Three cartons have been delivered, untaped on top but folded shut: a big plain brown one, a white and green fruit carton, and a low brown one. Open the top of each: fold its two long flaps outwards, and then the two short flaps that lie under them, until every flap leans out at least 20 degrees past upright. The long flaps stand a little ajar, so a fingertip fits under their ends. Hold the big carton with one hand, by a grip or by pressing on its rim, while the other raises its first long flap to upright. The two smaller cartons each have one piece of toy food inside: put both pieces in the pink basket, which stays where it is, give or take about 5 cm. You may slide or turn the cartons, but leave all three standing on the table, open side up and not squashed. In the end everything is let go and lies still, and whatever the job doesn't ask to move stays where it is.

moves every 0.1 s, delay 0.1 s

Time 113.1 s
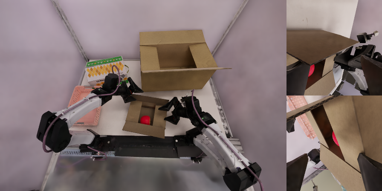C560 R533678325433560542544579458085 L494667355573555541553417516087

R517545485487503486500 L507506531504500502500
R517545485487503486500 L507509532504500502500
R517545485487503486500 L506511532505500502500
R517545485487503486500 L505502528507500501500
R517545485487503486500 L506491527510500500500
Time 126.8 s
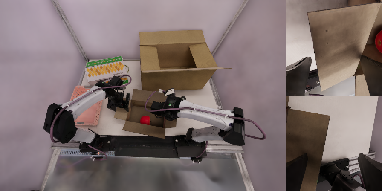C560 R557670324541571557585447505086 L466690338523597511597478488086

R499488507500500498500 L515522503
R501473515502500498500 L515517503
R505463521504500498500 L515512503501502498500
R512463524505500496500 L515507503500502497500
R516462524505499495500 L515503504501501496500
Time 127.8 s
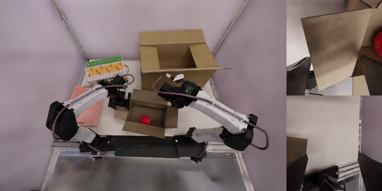C560 R563649336541565564585448498086 L467688339520597512597481487086

R511462524505499495500 L503482502501502494500
R508468521504500496500 L504483502501502494500
R508469522503500495500 L501484501502502495500
R508470523502500494500 L498485501503502496500
R509465527503500494500 L495484501503502497500
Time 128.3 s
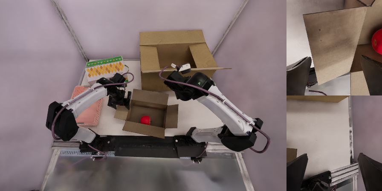C560 R567636341543560567584447494086 L467685339520597512597482487086

R507471523504500495500 L496484503504503497500
R507471524504500495500 L501481502505503497500
R506470527504500495500 L505481501505503497500
R507464532505501496500 L509480499505503497500
R505470529505501497500 L509481499505503496500
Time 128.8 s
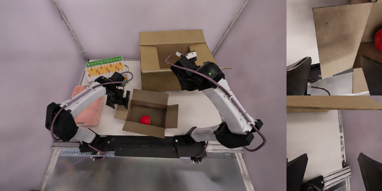C560 R572623347547555569582444489086 L465683339516598512598485487086

R505472532505501497500 L513483496505503496500
R506473535505501496500 L515484496504502496500
R507469542506502496500 L518484495504502496500
R506477550506503496500 L521485495504501496500
R505486556506503496500 L522487495504501497500
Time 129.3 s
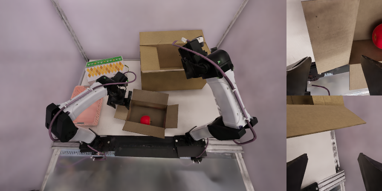C560 R576611356551549570579441483086 L468679338514598515598488484086

R503495557505503496500 L521490495503500497500
R501505558503503496500 L523491495503500497500
R500512558504503497500 L524494495502499497500
R500517558503504498500 L526496494502500498500
R500516549504504499500 L523497496
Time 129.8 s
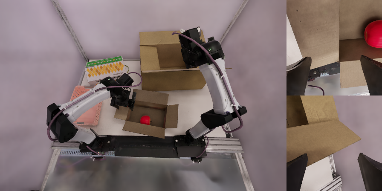C560 R579612371558546567574436479086 L475677335513597519598490482086

R501523548502504498500 L525498495501500498500
R501528548502503498500 L527499495501499498500
R504533549502504497500 L531499493502499498500
R503530545501504497500 L528500493
R503532546502504497500 L528501493502499498500
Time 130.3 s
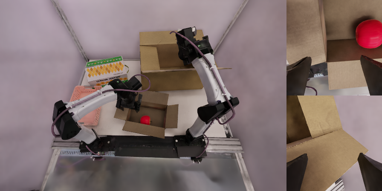C560 R581620384564545563570433476086 L483677332510597520598494480086

R504533547503504498500 L529502494502499498500
R507536548503504497500 L533504494502499498500
R507531542503504498500 L528504494
R507534542502504497500 L528506493502499498500
R508536542502504497500 L527507493502499498500
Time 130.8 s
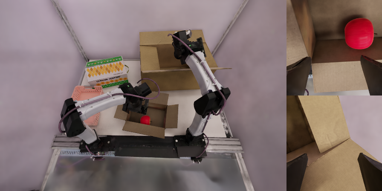C560 R583630395569543559566430474086 L491679328507597522598498479086

R511538543502504497500 L530509493503499498500
R511536538501504497500 L527509494502499497500
R512533534501503497500 L525508495502499497500
R511527529502503498500 L522506498502499496500
R512524527503502498500 L522505499502499496500
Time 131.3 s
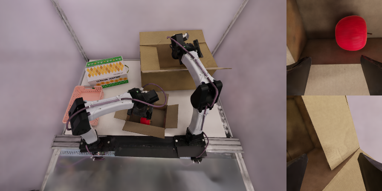C560 R586640405573541555562427472086 L497683323502597524598503479086

R512523525502502498500 L520505498502499496500
R511523523502502498500 L518504498501499496500
R509522521 L517503498501500495500
R508521519 L516502500501500495500
R508520518501501499500 L516502500501500495500
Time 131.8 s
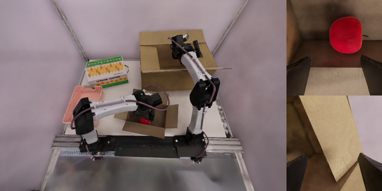C560 R588644410575539554560426470086 L500686322500597525598505480086

R509520517 L516502500501500495500
R509521517501502499500 L516502499500500495500
R508519516 L515501499500500495500
R506517514 L514500501500500495500
R505514512 L512499501500500495500
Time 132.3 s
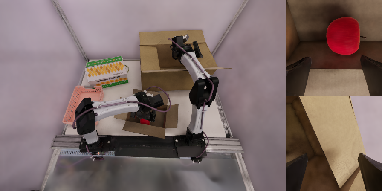C560 R590647412576538553559425470086 L502687321499597526598506481086

R504511511 L511499501500501495500
R504511511 L511499501500501495500
R504511511 L511499501500501495500
R504511510 L510499501500501495500
R503509507 L508499500499501496500
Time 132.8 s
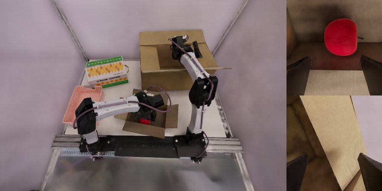C560 R591648413576537553558425469086 L503687322501596527598504481086

R501506505 L505499499
R499501503 L503499498
R498499501 L501500498
L500499498
hold
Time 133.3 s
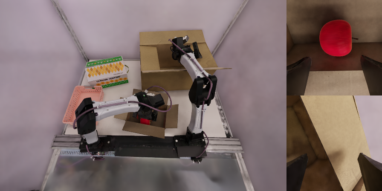C560 R591650415577537553558425468086 L505687322504596526598501481086

hold
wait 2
R505498500 L499503500501496501500
R511496501 L499506501500492502500
R518495501 L499510502500488503500
R523494501 L499513503500485503500
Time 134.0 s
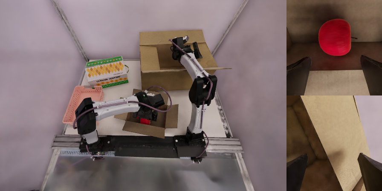C560 R592650415577537552558424469086 L505687322504597525598500483086

R524491501502499500500 L497515503500483504500
R521485501504498500500 L496514504501482504500
R512472501506497500500 L495514505502485504500
R506459500508496501500 L494514506502489504500
R505447500510496501500 L494514506502492504500
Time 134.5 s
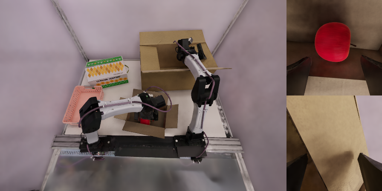C560 R600653415578538550556422472086 L506691322499597524600502497086

R507440500511496501500 L494515506502495504500
R514432500512496501500 L494516506502496504500
R520429498511497501500 L493517507502496503500
R521434496510497501500 L492516506502496503500
R528438495509497500500 L492517506502496503500
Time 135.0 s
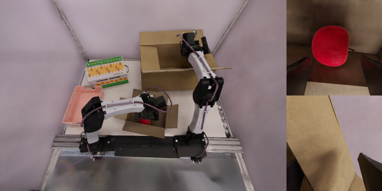C560 R603640417576535555557424468086 L507694322498597524600502499086

R532445494507497500500 L492518507502496503500
R531451494506496500500 L493518507502496503500
R535453495507496500500 L491519506502496504500
R538460497507496500500 L490520506502496504500
R535464498506495500500 L490520506502497504500
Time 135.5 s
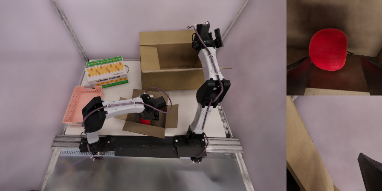C560 R616629416576532557558426465086 L508696323499597525600501499086

R539466499508496500500 L490521505502497504500
R542469500509496500500 L491521504502497504500
R539472501509497500500 L489519503502497504500
R539478503509496500500 L488519502501497505500
R534483506509496500500 L487520501501497505500
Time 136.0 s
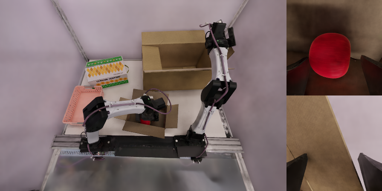C560 R632626415575533557559427465087 L508699323498597525600502499086

R524486509508495500500 L487518501501497505500
R520493510507495500500 L487516501501497505500
R515499511505495500500 L488513501502497505500
R514503511505496500500 L489511501502497505500
R513506510503497501500 L488511501502497505500
